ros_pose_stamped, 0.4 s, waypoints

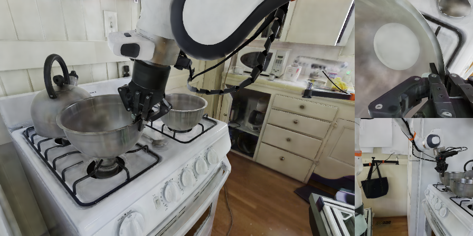R 631 41 120, 27 -2 -96, -96 -8 -27, 8. Camera 400 379 330, 33 -84 -42, -92 -38 4
pose: {position: {x: 0.6313, y: 0.0412, z: 0.1199}, orientation: {x: -0.727, y: 0.673, z: -0.108, w: 0.086}}
gripper: {position: 0.0081}

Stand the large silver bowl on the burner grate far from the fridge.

pose: {position: {x: 0.6291, y: 0.0406, z: 0.1933}, orientation: {x: -0.724, y: 0.675, z: -0.110, w: 0.084}}
gripper: {position: 0.0000}
